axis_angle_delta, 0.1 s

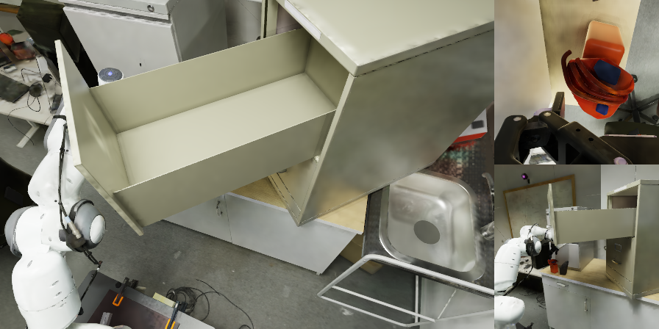R 697 323 193, 8 28 -96, -99 -8 -10, 90. Camera 168 -448 1099, 51 22 -83, 39 -92 -1

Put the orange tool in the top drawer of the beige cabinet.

position: -0.1 0.2 -0.9; rotation: 0.07 -0.85 -0.52 0.8
